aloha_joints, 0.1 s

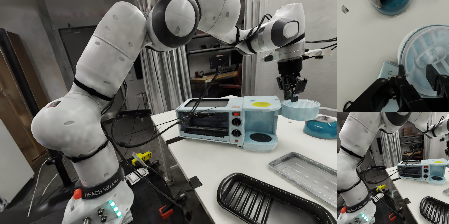R joints -13 42 4 -67 -7 117 -152, 767 -153 206, 11 -8 -99, -57 -82 0, 37. Camera 62 -427 426, 40 86 -32, 87 -46 -16
[-0.231, 0.731, 0.078, -1.175, -0.124, 2.040, -2.660, 0.42]

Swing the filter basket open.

[-0.229, 0.803, 0.104, -1.148, -0.142, 2.057, -2.623, 0.43]
